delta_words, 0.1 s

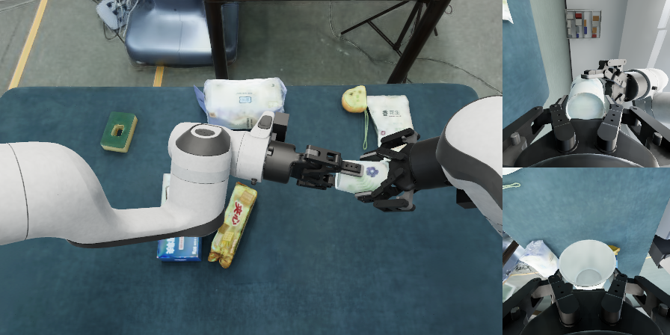R 199 577 226, -55 82 15, -24 1 -97, 65. L 173 582 228, 97 0 -23, 0 -100 0, 59. Camera 868, -1 92 39, 100 1 0

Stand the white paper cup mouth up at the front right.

R right 31 down 3 near 10 tipnear 1 ccw 1 tipright 1 open 1 L left 11 up 1 away 2 tipaway 0
